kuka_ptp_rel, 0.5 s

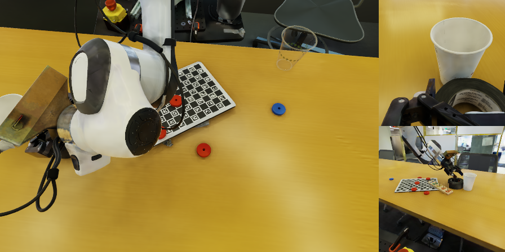R joints 7 52 -14 -74 -46 98 -56, 653 -239 81, -31 -81 -50, -94 34 2, 84. Camera 894 95 543, -44 1 -90, 1 100 1

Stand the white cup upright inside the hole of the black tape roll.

PTP_REL {A1 0.01, A2 -0.24, A3 -0.13, A4 -0.50, A5 -0.10, A6 0.45, A7 0.14}
GRIP(84.0)
